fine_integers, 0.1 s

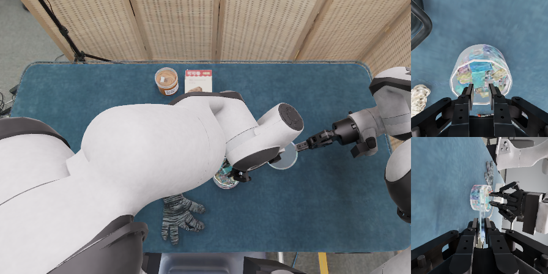R 435 -268 114, -35 86 -36, -14 33 93, 10. L 345 -52 77, -16 30 -94, -90 -44 1, 23. Camera 154 1 858, 35 4 -94, 12 -99 0
43454,-26842,11382,4647,-23835,-16326,953,34471,-5152,7653,-24849,15586,4508,2293

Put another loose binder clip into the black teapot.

43454,-26841,11384,4647,-23835,-16318,0,34893,-5226,7633,-24903,15321,4430,2295
